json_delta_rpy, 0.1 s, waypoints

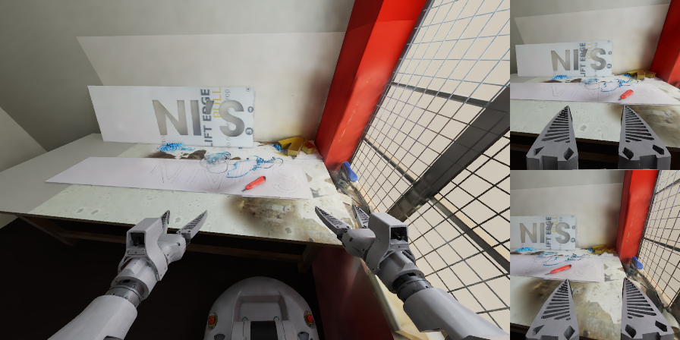R 354 -254 216, 94 2 -33, 3 -100 2, 119. L 349 260 205, 93 0 -36, -1 -100 -2, 119. Base. Camera 53 28 628, 79 -1 -62, -1 -100 0

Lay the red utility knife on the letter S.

{"right": {"position": {"x": 0.1, "y": 0.0, "z": 0.1}}, "left": {"position": {"x": 0.1, "y": 0.0, "z": 0.1}}, "base": {"forward": 10.2, "left": 5.1, "turn_left": 1.7}}
